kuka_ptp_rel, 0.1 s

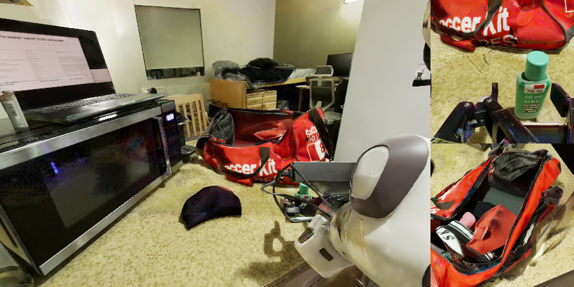R joints 1 18 51 -137 -70 94 -21, 407 170 71, 49 -74 -46, -85 -53 -5, 66. Camera 346 617 406, 54 -76 -37, -83 -56 -5

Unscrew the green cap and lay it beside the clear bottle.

PTP_REL {A1 -1.56, A2 -2.48, A3 -0.20, A4 -0.14, A5 3.56, A6 3.60, A7 -1.24}
GRIP(66.3)
